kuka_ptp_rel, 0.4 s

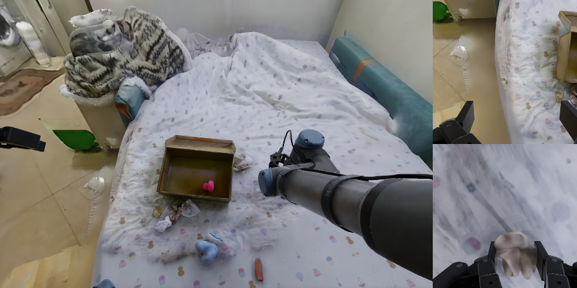R joints -80 -106 -122 -42 90 -48, 497 -349 248, 0 0 -100, 84 -54 0, 41. L joints -46 -53 -110 -84 71 41, 371 353 664, 50 2 -87, -1 -100 -3, 88. Camera 67 -63 987, 69 -1 -72, -1 -100 0

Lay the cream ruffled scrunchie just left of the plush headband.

R: PTP_REL {A1 -0.03, A2 2.11, A3 1.03, A4 -3.12, A5 0.01, A6 -0.03}
R: GRIP(0.9)
